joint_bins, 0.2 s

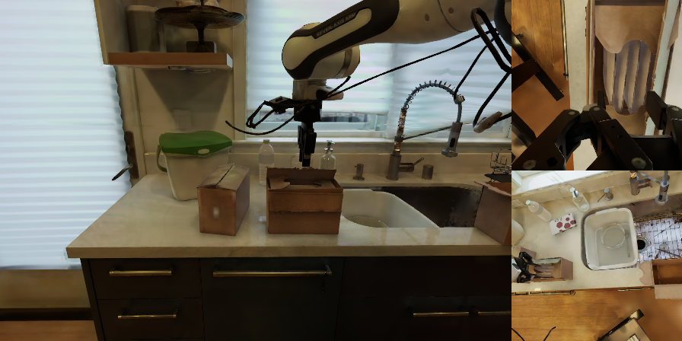R joints -18 9 11 -96 -1 105 116, 611 -77 219, 0 1 -100, 84 -54 0, 47. Camera 53 462 434, 79 -53 -30, -55 -83 0

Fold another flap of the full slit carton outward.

129 142 127 157 124 115 127 227
